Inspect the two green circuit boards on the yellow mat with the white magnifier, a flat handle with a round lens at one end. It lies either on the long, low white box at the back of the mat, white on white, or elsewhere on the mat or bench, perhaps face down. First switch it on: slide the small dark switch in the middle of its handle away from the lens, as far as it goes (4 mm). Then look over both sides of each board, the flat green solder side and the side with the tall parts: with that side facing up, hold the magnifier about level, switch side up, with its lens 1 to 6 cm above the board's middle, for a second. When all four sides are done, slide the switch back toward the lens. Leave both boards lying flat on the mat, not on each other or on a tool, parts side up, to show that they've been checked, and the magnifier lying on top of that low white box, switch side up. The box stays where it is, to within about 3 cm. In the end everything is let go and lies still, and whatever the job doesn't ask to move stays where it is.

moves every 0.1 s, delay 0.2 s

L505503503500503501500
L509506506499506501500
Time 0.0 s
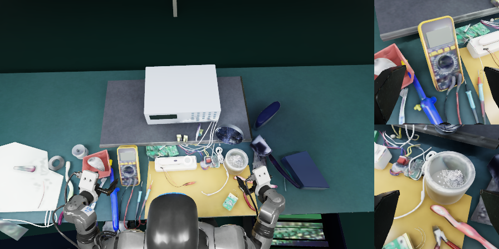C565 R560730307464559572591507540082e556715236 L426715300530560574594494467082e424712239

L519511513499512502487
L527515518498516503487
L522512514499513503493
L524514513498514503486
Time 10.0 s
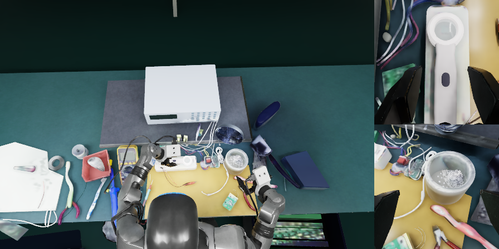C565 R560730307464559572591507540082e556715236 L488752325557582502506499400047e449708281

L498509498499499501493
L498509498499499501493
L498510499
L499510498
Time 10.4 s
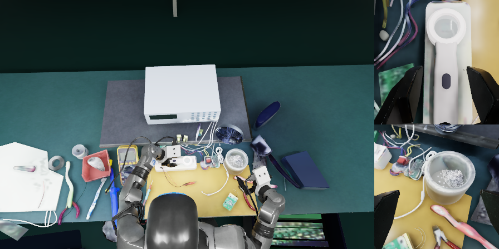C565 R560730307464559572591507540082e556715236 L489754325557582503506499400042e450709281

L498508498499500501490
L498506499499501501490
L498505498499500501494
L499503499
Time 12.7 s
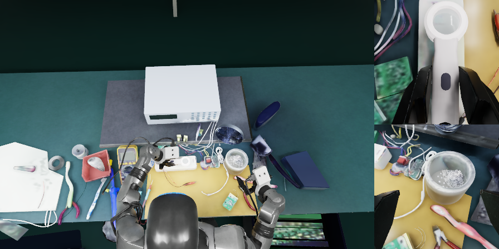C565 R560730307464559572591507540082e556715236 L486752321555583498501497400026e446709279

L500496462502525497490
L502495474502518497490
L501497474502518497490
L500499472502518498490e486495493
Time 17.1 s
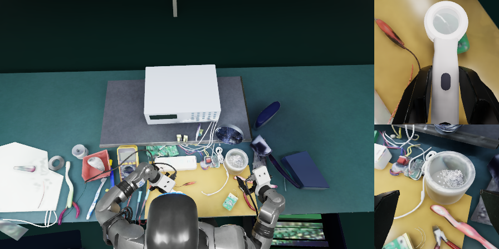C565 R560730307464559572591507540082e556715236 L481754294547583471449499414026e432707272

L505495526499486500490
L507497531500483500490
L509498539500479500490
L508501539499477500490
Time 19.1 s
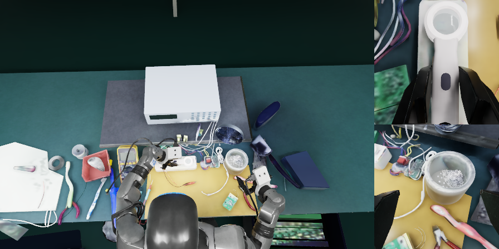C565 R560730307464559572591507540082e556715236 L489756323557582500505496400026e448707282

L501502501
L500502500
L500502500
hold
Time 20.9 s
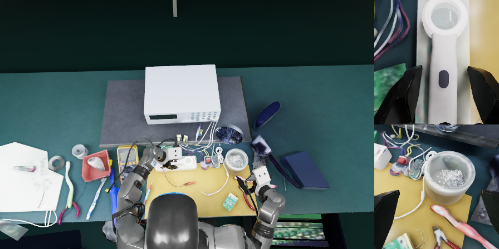C565 R560730307464559572591507540082e556715236 L489758323555583500505497400047e449707282

L502498501
R499496502501498500500 L501496501
R498491504501497500500 L500493500
R495481508503493500500 L498484500
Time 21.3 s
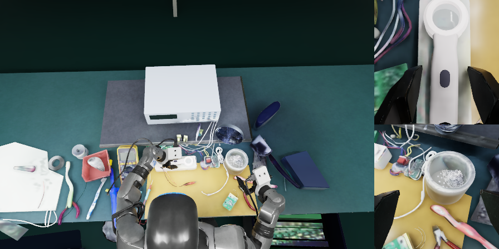C565 R560729307464559572591507540082e557714237 L489757324556583501505498400047e448707282

R493473510504490500500 L497477500
R491467510505488500500 L498475500
R491465509504488501500 L501475500
R493476506503492501500 L502483500
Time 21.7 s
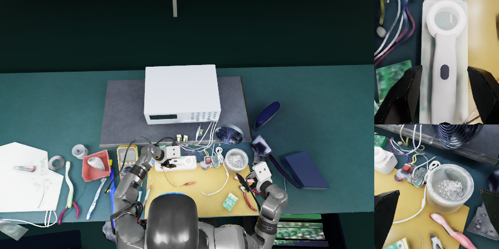C565 R558721310457557570586503551082e560712241 L488752324555583502506498400047e446705282

R496486503501496501500 L503490500
R498493501 L503494500501499500500
R498492502501498501500 L502494501
R498492501 L502494501
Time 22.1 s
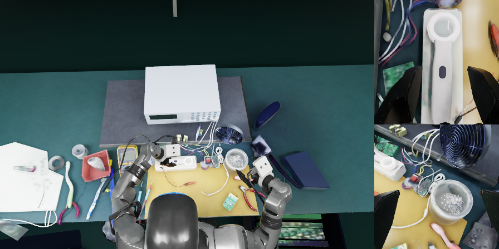C565 R556715312452555568582502557082e563709245 L488748323555583501506498400047e444704282

R500494501e505494498 L501497502
R501496501e504495497 L500497502
R501498501 L500497502
L500498502
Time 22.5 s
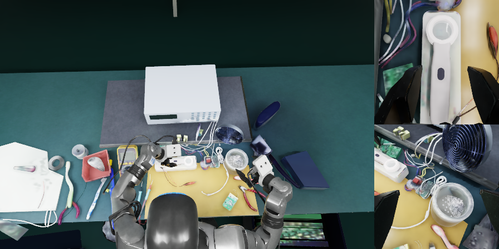C565 R555713312450555567581502559082e564708245 L489747323555583502506498400047e444704282

L500497502
L500498502
hold
hold
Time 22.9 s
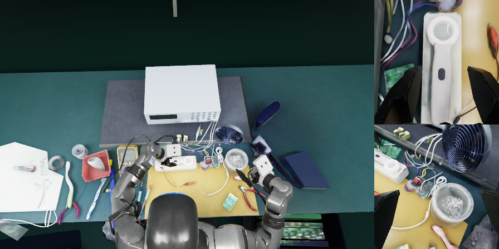C565 R555713312450554567581502559082e565708245 L489747324556583502506499400047e444704282

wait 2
L501506500
L501512501500502500500
L501518501
L499520500
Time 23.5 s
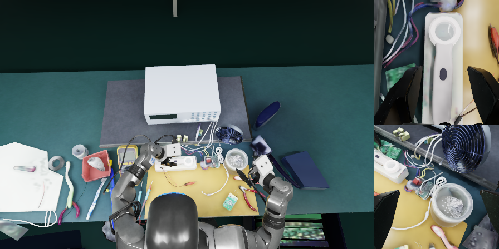C565 R555713312450554568581502558082e565708245 L489748324556583502506499400047e445704282

L499518499
L498516498499501501500
L499514498
L499511498
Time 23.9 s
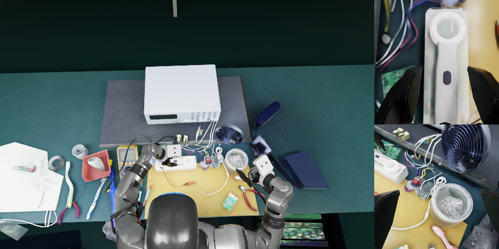C565 R555713312450554568581502558082e565708245 L489752325557582502505498400047e447705283

L499510498500501501493
L500509498500501501493
L500511497
L499511497
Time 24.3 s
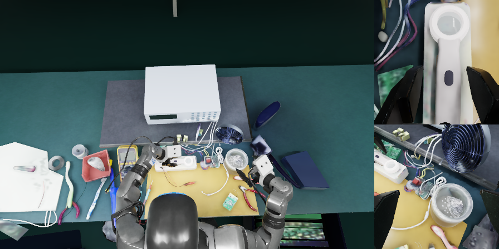C565 R555713312450554568581502558082e565708245 L489755325557582502505499400041e448706283

L499509497
L499507497499501501490
L500506497499501501490
L500505497499501501494
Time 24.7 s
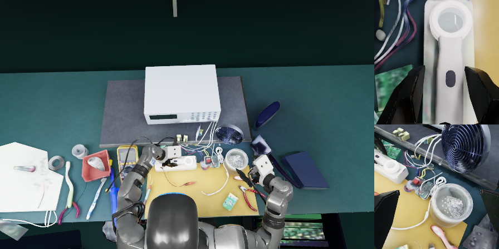C565 R555713312450554568581502558082e565708245 L489756325557582501505498400037e449706283

L500504497
L500503497
L500502497
L500502498500501501469
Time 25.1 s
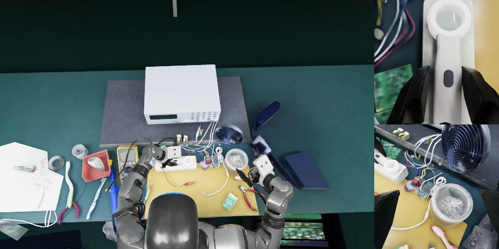C565 R555713312450554568581502558082e565708245 L489757325557582501505498400032e450706283

L500501499500500501469
L499501499500500501475
L499501499500500501475
L499501500500500500475
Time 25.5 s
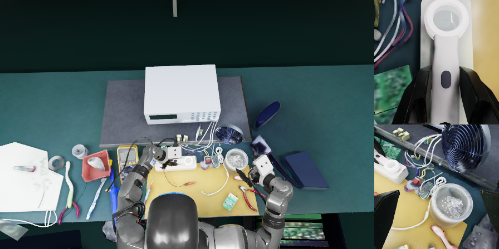C565 R555713312450554568581502558082e565708245 L489757324556583501504498400026e450706283

hold
L499501500
hold
hold
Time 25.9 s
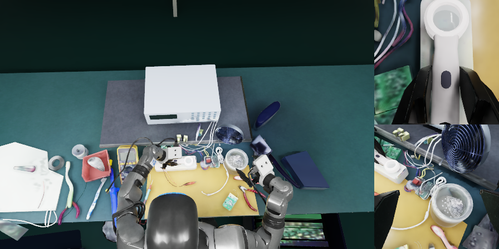C565 R555713312450554568581502558082e565708245 L489757324557582501503499400026e449706283

L499496500
L499490500
L506482496500501500490
L514475492500503499490
L526480485500505498490
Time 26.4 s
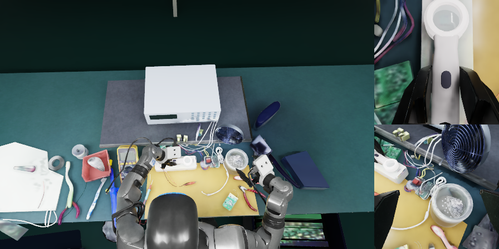C565 R555713312450554568581502558082e565708245 L488756324555584501505498400026e448706282

L533488479500506498490
L534493480500506498490
L534496479501507498490
L533498478501506498490
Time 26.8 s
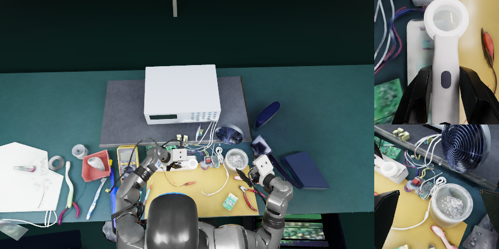C565 R555713312450554568581502558082e565708245 L497752318555583496499496400026e449707282

L535499475501507499490
L525498483501505499490
L524498483502504499490
L527499479502505499490
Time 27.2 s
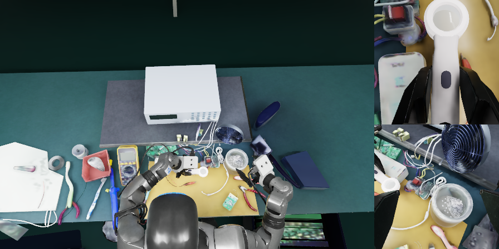C565 R555713312450554568581502558082e565708245 L508752310555583492492495400026e453709281

L533500474501506499490
L524498482501505499490
L523499482501504499490
L526500477502505499490
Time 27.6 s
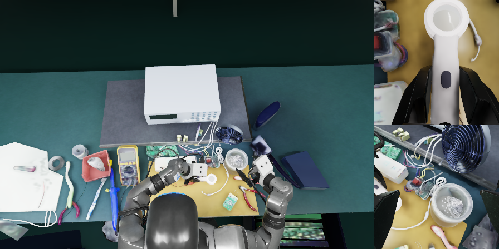C565 R555713312450554568581502558082e565708245 L516753302555583489488495401026e458711280

L532501472502506499490
L522499480502504499490
L519500483502504499490
L518501482501504499490
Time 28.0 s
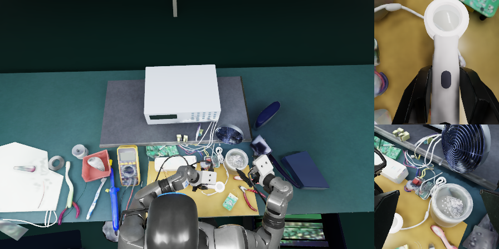C565 R555713312450554568581502558082e565708245 L525754295554583487483496402026e463713279

L520501481501504499490
L516502484501503499490
L514501487
L511500490
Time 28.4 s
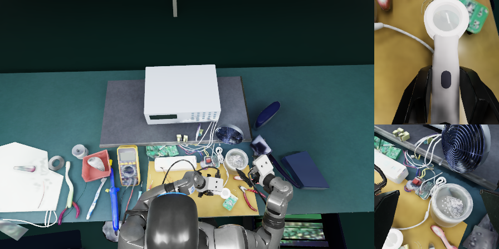C565 R555713312450554568581502558082e565708245 L529755289553583486480496402026e467714277

L510500491
L509500492501502499490
L510499492501503499490
L509499493501502499490
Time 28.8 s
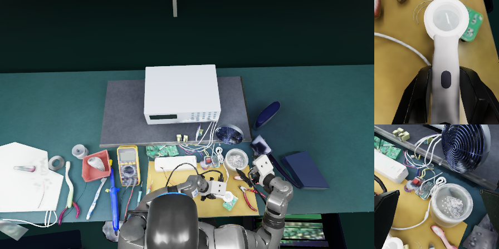C565 R555713312450554568581502558082e565708245 L532757287553584486480497402026e469715276

L508498493501502498490
L509498493501502498490
L508498493501502498490
L507497495
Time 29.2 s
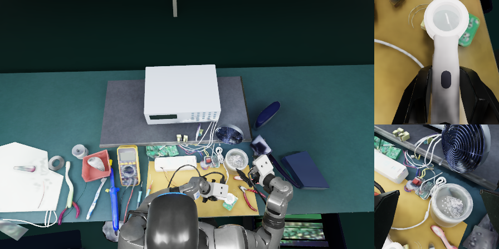C565 R555713312450554568581502558082e565708245 L533757285552584486479497402026e471715275

L505497497
L505496497
L505496497
L505496497
L505497497
L504498498
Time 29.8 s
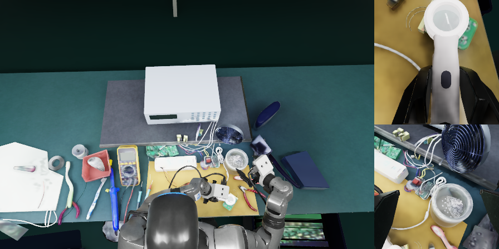C565 R555713312450554568581502558082e565708245 L534757284553584486478498402026e471715275

L502498499
L501499499
hold
hold
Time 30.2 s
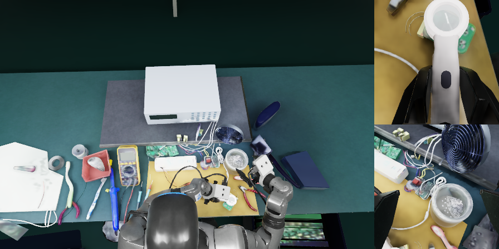C565 R555713312450554568581502558082e565708245 L535757284554583486477498403026e472715274

hold
hold
hold
hold
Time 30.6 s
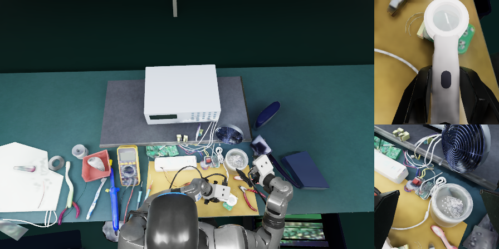C565 R555713312450554568581502558082e565708245 L535757284554583486477498403026e472715274

hold
hold
hold
hold
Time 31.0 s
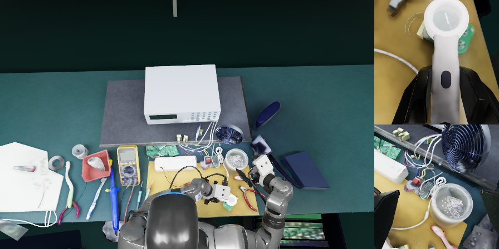C565 R555713312450554568581502558082e565708245 L535757284554583486477498403026e472715274

hold
hold
hold
L495496506
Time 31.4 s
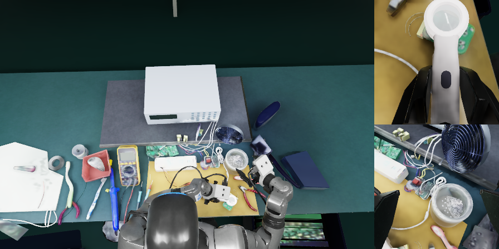C565 R555713312450554568581502558082e565708245 L535757284554583486477498403026e471715275

L491492513500499500490
L483488523499497499490
L478487528499496499490
L477487529499496499490
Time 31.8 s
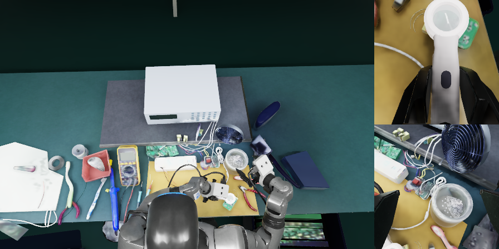C565 R555713312450554568581502558082e565708245 L532755288553584487479499402026e469714276

L477488528499496498490
L475492529499495498490
L472494530499495498490
L480494523500497498490
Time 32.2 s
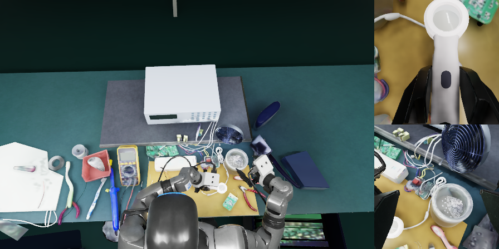C565 R555713312450554568581502558082e565708245 L522753298554584490485498401026e462712279

L478495524500496499490
L475496526500495499490
L469497531500494499490
L476497524500495499490
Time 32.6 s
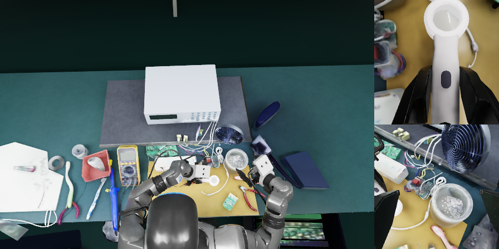C565 R555713312450554568581502558082e565708245 L514752305555583492489498401026e457711280

L476496524501495499490
L472496526501494499490
L466496530501493499490
L474495524501495499490
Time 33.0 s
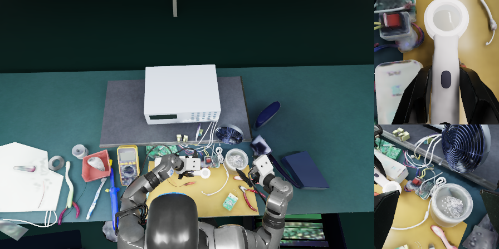C565 R555713312450554568581502558082e565708245 L505753312555583495494497400026e452709281

L477496521501495499490
L478497520501495499490
L477497520501495499490
L481496518501495499490
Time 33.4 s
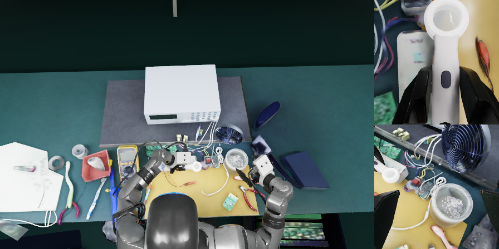C565 R555713312450554568581502558082e565708245 L496754319555583498500498400026e449708282

L485496514501496499490
L488498512501497499490
L490500510
L491501510
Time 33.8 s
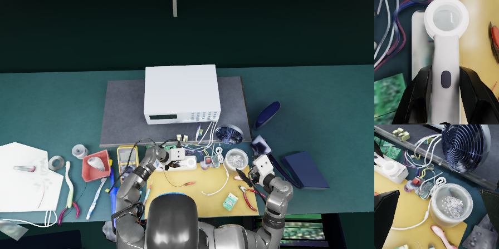C565 R555713312450554568581502558082e565708245 L492754322555583500503498400026e448707282

L493500509501498499490
L495500508
L496500507
L497500506
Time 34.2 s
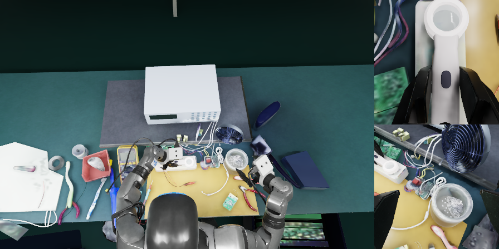C565 R555713312450554568581502558082e565708245 L490757323555583499503497400026e449707282

L496500506
L496500506
L496499505
L495499505
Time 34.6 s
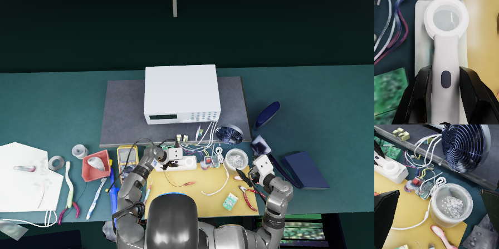C565 R555713312450554568581502558082e565708245 L490757323556583500503498400026e449707282

L495499504
L495499504
L495499504
L495499504
